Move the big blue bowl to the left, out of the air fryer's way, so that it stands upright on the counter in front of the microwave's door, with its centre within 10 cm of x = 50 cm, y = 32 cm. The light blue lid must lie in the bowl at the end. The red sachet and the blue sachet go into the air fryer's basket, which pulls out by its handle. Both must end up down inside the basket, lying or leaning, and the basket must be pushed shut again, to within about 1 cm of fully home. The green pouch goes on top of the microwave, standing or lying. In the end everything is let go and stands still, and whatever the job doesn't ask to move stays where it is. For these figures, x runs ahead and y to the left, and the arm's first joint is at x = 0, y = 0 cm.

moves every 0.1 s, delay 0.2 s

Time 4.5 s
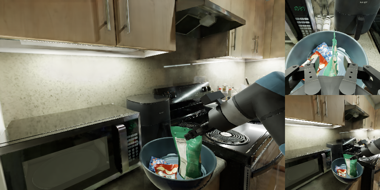C508 R543558373454564561580500560051

R499499501
R499499501500500500460
R499499501500500500472
R500499501500500500487
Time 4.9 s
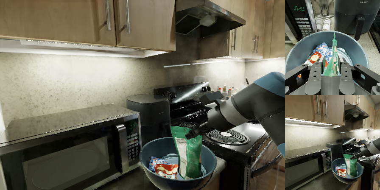C508 R543558373454565561580500560013

R500500500500500500489
R500500500500500500494
R500501499500500500494
R500501499500500500494
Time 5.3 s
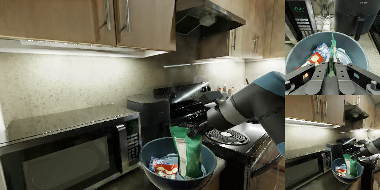C508 R542557373454564561580500560006

R500501499
R500501500
R500501500
R500501500
R501477499
R501454499
R497432500
R494417501500499500494
R486410501500498500494
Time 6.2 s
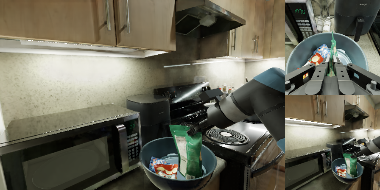C508 R542552373454565561580500560006

R488429500
R482429500501497500494
R477428500501496501494
R471422501501495501494
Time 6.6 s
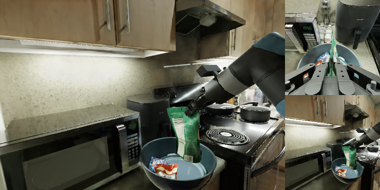C508 R540533374453565560579500561006

R466416501500494501494
R473434501500495500494
R472432501500495500494
R470431501500495500494
